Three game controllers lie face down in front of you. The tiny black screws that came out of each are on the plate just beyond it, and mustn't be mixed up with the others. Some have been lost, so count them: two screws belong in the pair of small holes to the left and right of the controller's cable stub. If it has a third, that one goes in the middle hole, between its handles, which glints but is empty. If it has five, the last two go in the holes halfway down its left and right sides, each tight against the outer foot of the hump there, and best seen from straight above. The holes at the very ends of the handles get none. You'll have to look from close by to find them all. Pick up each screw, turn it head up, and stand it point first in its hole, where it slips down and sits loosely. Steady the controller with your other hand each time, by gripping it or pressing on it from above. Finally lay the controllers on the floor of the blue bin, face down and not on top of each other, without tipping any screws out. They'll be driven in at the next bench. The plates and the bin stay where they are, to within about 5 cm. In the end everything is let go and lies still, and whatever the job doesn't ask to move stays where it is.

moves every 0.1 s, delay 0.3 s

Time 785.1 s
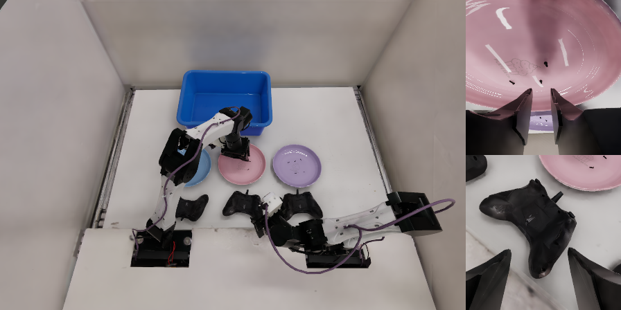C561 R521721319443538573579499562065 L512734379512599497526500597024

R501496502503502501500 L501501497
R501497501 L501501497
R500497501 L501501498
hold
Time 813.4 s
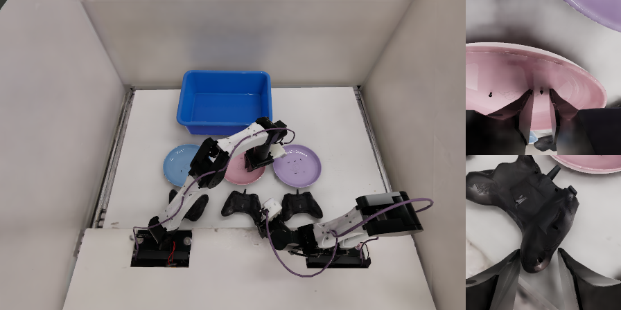C561 R522732320442535574579499562042 L516739369493600497539500408021

L511486496
L511485496501500500500
L503489502
L495493507
L492495507
L494496505
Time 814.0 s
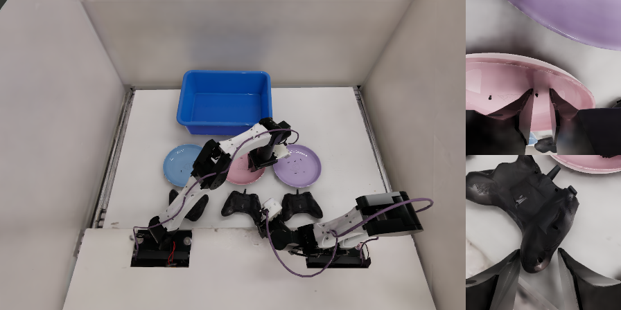C561 R522732320442535574579499562042 L520738369495600498537500407021

L495496505500497500500
L495497505500497500500
L494499504500497501500
L492501503499497502500
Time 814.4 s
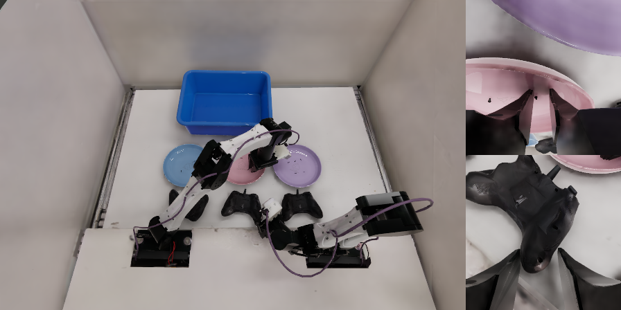C561 R522732320442535574579499562042 L520739369495600498536500407021

L492501502499497502500
L492501502499497502500
L492501502499497502500
L492501502499497502500
L492501502499497502500
L492501502499497502500
L492501502499497502500
L493501502499497502500
L493501501
L493501501
L494501502
L494501502
L494501502
L494501502
L494501502
L494501502
L494501502
L493496501
L493491500499498502500
L493489498
L495487497
L495487497500498501500
L494486497
L491488501
L488491505
L488492505
L490494504
L493496503
